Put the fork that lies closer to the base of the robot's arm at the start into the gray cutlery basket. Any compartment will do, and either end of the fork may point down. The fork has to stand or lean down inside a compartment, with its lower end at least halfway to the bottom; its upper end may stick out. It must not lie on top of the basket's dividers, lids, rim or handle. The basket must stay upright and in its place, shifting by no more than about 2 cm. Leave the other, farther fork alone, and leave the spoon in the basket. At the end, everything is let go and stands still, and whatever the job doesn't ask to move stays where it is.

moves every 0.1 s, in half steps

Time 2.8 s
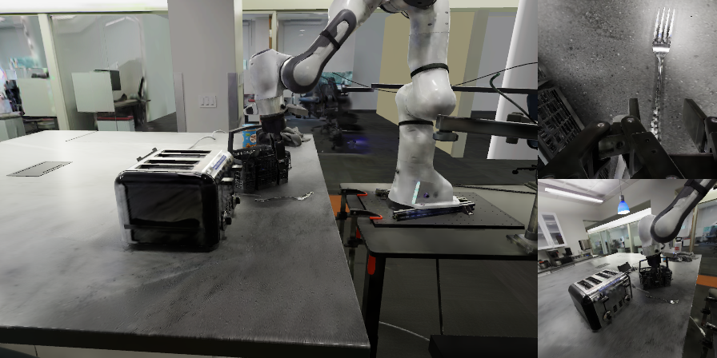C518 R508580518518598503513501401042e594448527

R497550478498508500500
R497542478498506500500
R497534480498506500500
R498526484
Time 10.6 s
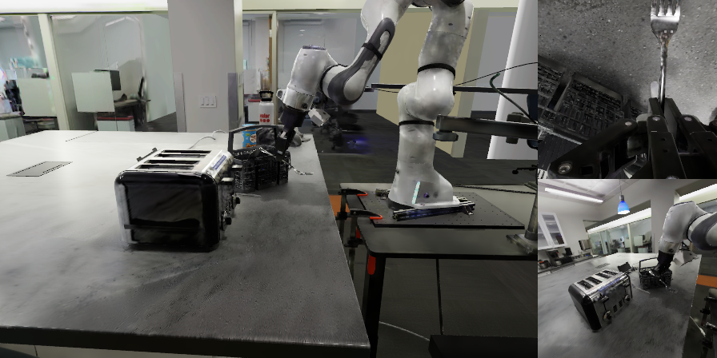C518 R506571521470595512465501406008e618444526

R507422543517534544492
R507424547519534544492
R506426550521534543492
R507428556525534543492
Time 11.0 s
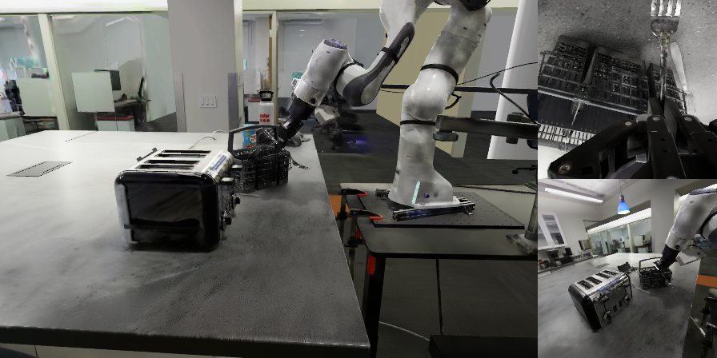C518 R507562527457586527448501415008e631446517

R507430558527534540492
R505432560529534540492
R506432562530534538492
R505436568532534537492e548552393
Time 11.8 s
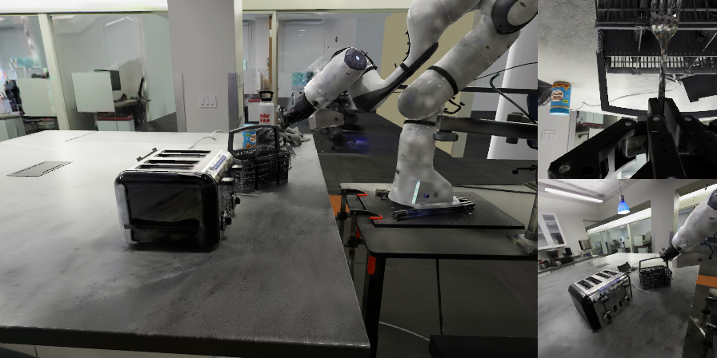C518 R510548544450557565420500439008e643458490

R489446573541532526492
R483450572542532524492
R478456566540530522492
R477466546531520515492
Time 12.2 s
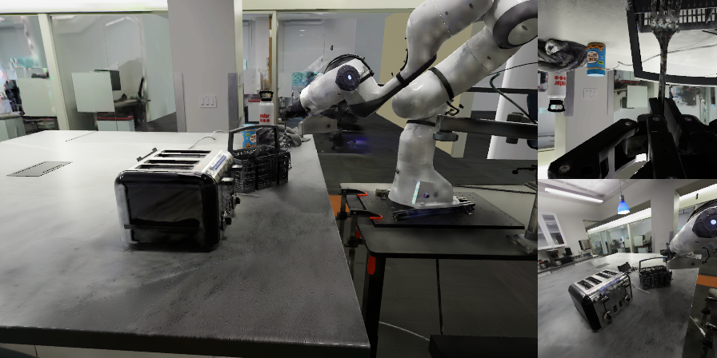C518 R510543555458538582411500454008e639466477

R474472541524514510492
R473476535519510507492e447516470
R473480533517508505492
R474484528515506504492
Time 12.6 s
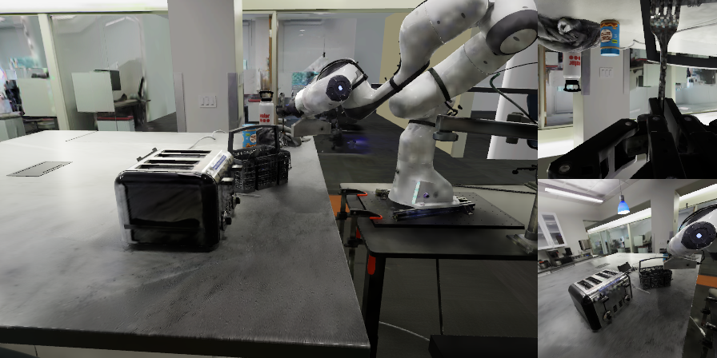C518 R509541561463529588408500461008e633469471

R475488524513506504492
R476490516510502502492
R476490512508500501492
R476490512506500501492
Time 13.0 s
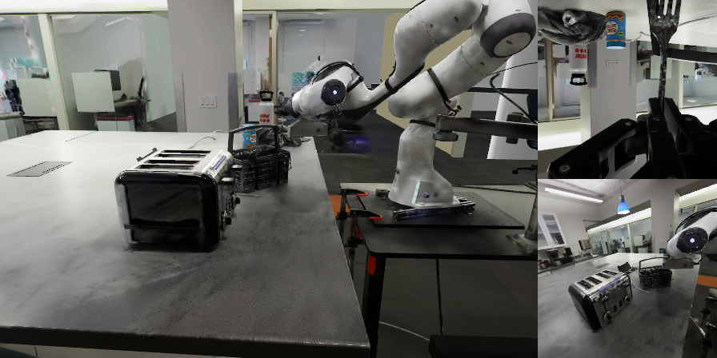C518 R509540564465526590407499464008e630471469

R474492514506498501492
R474492514
R475494510e471498498
R476496504e476496500
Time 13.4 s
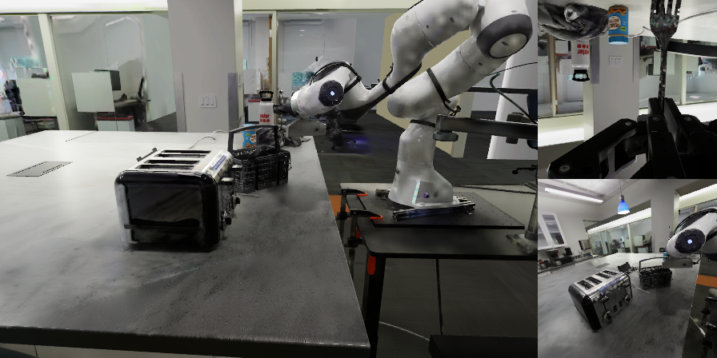C518 R509539566466524591406499465008e627471469

R476498500
R477500497
R477500497
R479504497
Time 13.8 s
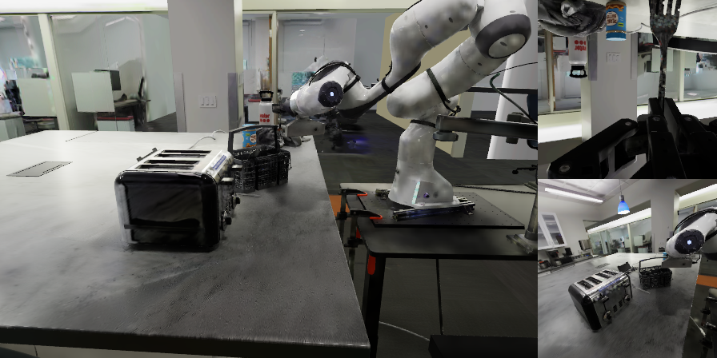C518 R507538566465523591407500464008e627471469

R486506498
R491508497
R498506498
R500506498
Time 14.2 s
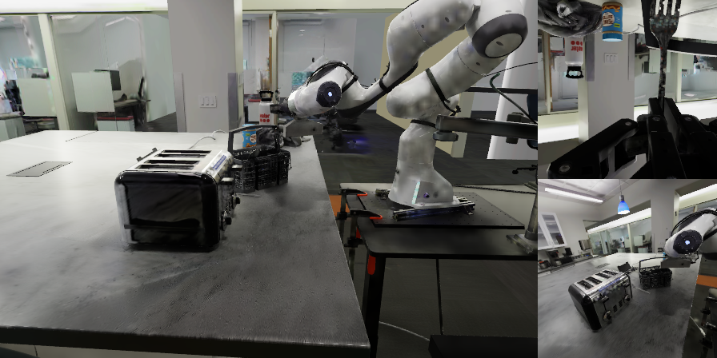C518 R506539566464523590407500463008e625471469

hold
hold
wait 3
R502506500
R502516500
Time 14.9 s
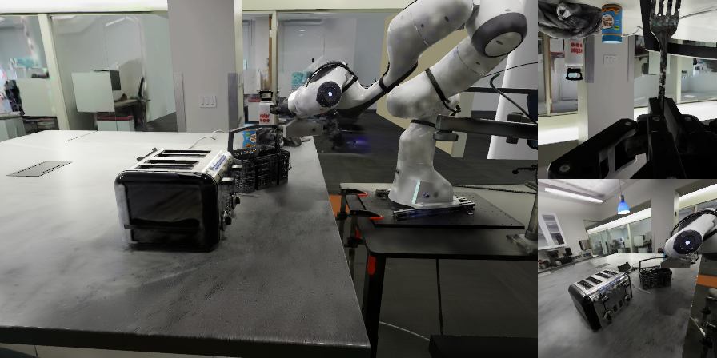C518 R505540566464524590407500463008e624471469

R504542497
R504566499
R504584499
R502592502
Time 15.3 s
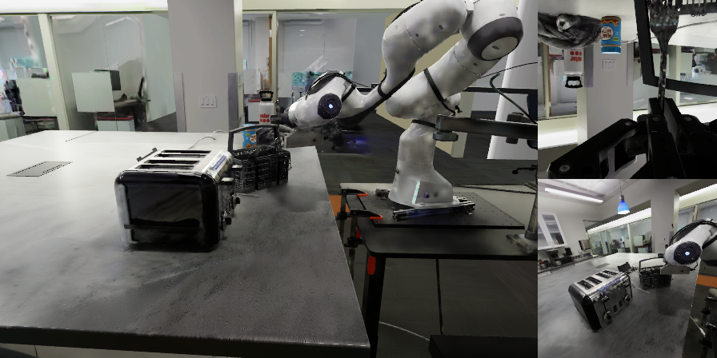C518 R506550565464525590407500463008e620473467

R501566504
R497556505
R494546503
R494544503
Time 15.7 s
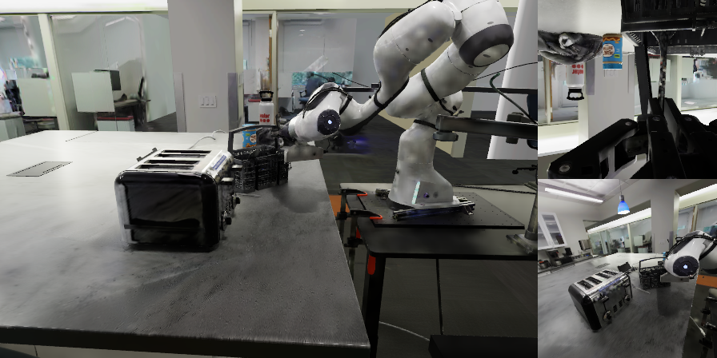C518 R506561564464526590407500463008e613476465

R495530505506500501492
R495524507506500501492
R495520507506500501492
R495518507
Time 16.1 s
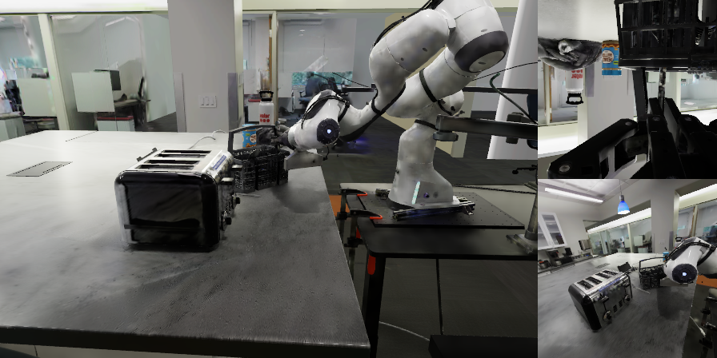C518 R506567564464526590407500463008e610479463

R497516507
R497512509
R497512509
R497512509
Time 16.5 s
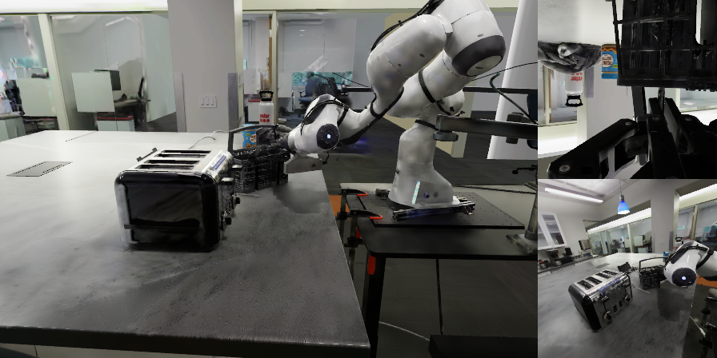C518 R506570563464526590407500463008e608480462

R497512509
R497506509
R497500509
R499496508
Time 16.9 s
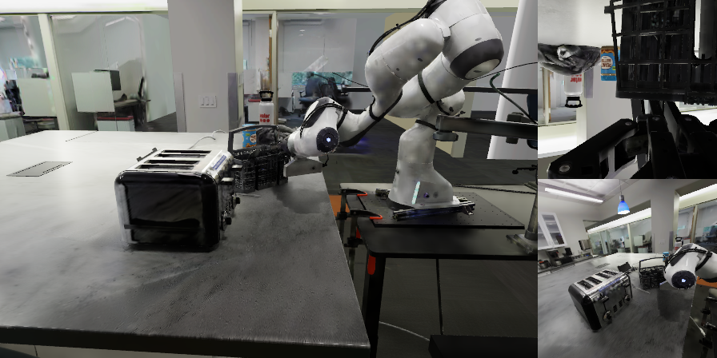C518 R506572563464526590407501463008e607482461

R499494508
R499494508
R501496506
hold
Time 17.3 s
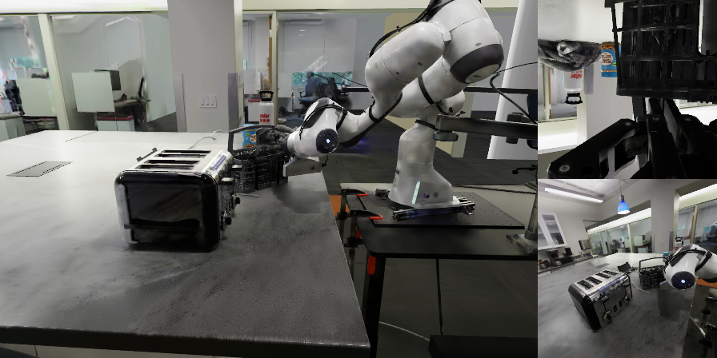C518 R505571564464524590407501463008e607484460

hold
hold
hold
R502500498498500500528
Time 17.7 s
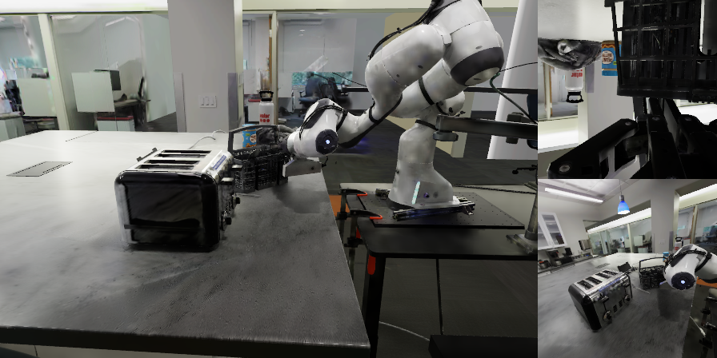C518 R506571565464523590407500463009e607485459

R502500498498500500528
R502500498500500500526
R502500500500500500517
R502500500500500500507
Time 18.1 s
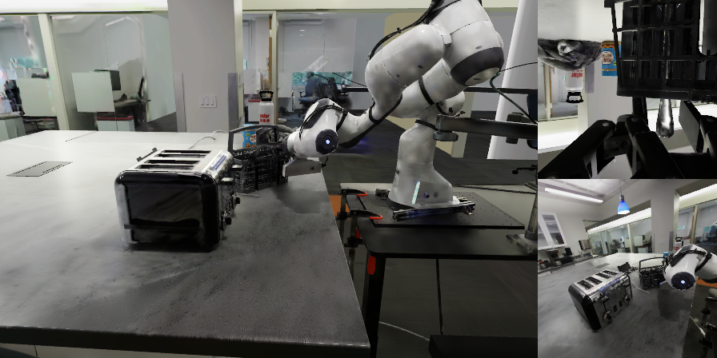C518 R505571565464523590407500463036e607485459

hold
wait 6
R506492489
R509484478
R522462448
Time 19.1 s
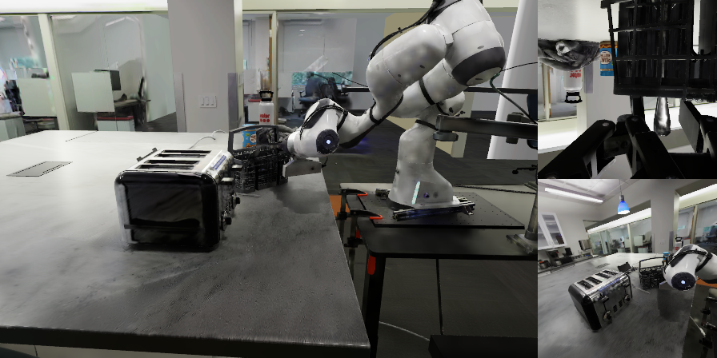C518 R505570563463523590407499462036e610484460

R535442426
R548432407
R559432402495504493500
R557452424494504491500
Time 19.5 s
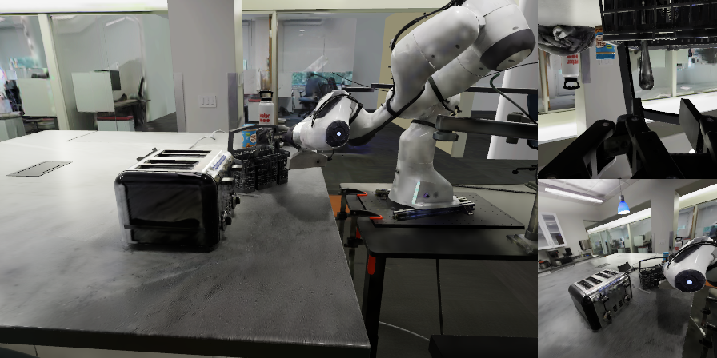C518 R508558549461520590408497461036e624477464

R551470450494504491500
R538490482494506491500
R525500502497506492500
R518502509499506492500
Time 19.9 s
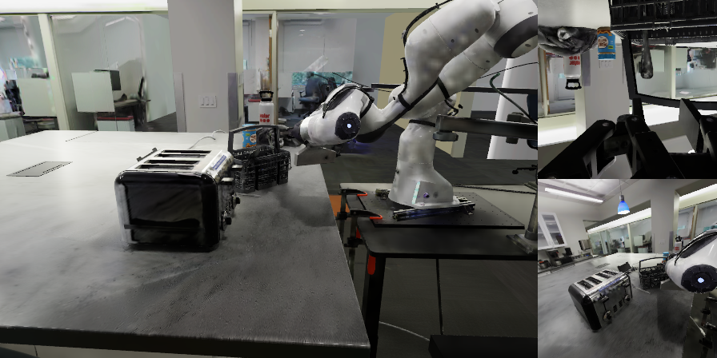C518 R512556543461522590408498461036e632471469

R514502510499506494500
R511500508499506494500
R511500508499504494500
R509500505499504494500
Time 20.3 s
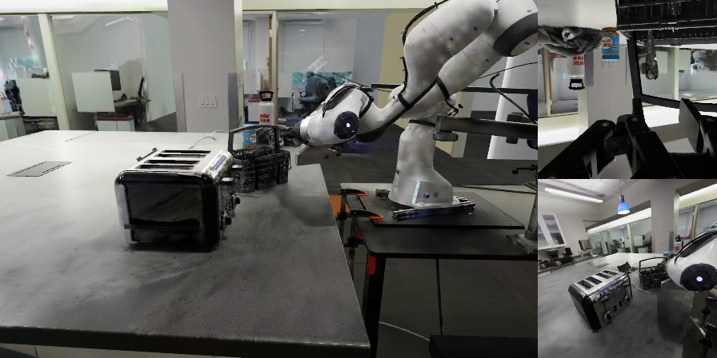C518 R513556544463523590407499463036e631470470

R507500503
R504500499
hold
R499498496
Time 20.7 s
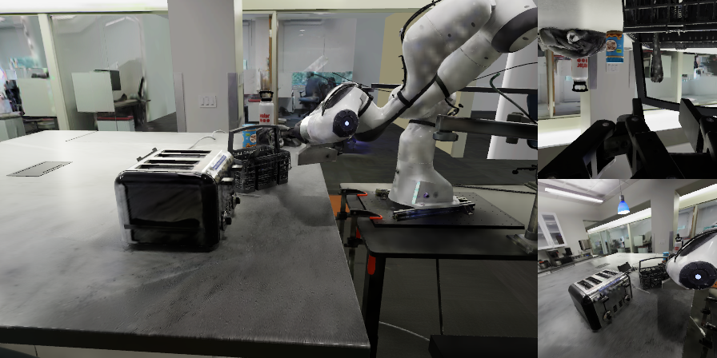C518 R514556545465524590407501464036e631468472

R497496496
R498496498
R498496498
hold
hold
hold
R498498500
R498498500
R498498500
R498498500
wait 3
